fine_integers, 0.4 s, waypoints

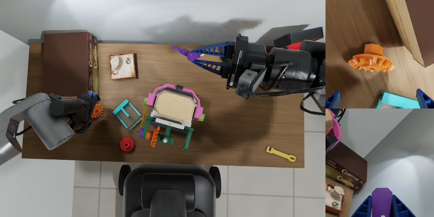R 449 -57 337, 19 96 -18, 71 -1 71, 21. L 329 273 81, 13 -2 -99, 93 -35 13, 77. Camera 292 5 858, 6 4 -100, 1 -100 -4
44887,-5653,33699,-10062,-19245,-17305,2125,32926,27279,8074,25049,17367,1431,7741

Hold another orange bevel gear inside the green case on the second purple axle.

44868,-5642,33676,-10059,-19248,-17316,704,32477,28198,6817,26041,16048,2848,7816
